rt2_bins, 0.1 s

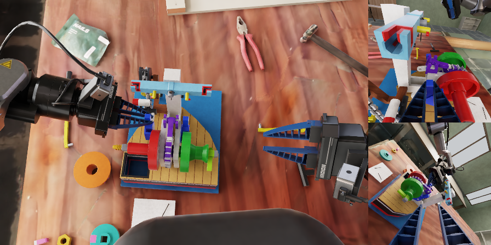R 289 -176 260, 24 93 -27, 57 9 82, 28. L 390 58 161, -18 -95 -26, -98 15 15, 11. Camera 134 -7 775, 37 -3 -93, -7 -100 0

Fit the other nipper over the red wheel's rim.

0 128 128 128 128 128 128 181 128 127 128 128 128 128 255
